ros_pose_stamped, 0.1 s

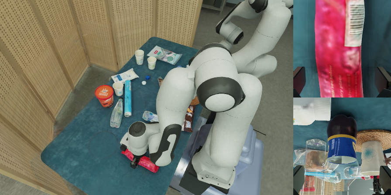R 238 -382 125, 32 75 -57, -92 39 0, 85. L 319 407 28, 0 0 -100, 4 -100 0, 78. Camera 106 699 997, 32 -55 -78, -86 -50 0
right_pose: {position: {x: 0.2375, y: -0.3819, z: 0.1247}, orientation: {x: -0.490, y: 0.739, z: 0.254, w: 0.387}}
right_gripper: {position: 0.0847}
left_pose: {position: {x: 0.3190, y: 0.4067, z: 0.0281}, orientation: {x: 1.000, y: 0.020, z: 0.001, w: 0.001}}
left_gripper: {position: 0.0780}

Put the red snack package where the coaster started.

right_pose: {position: {x: 0.2376, y: -0.3819, z: 0.1246}, orientation: {x: -0.491, y: 0.738, z: 0.254, w: 0.387}}
left_pose: {position: {x: 0.3194, y: 0.4067, z: 0.0268}, orientation: {x: 1.000, y: 0.020, z: 0.001, w: 0.000}}
left_gripper: {position: 0.0779}
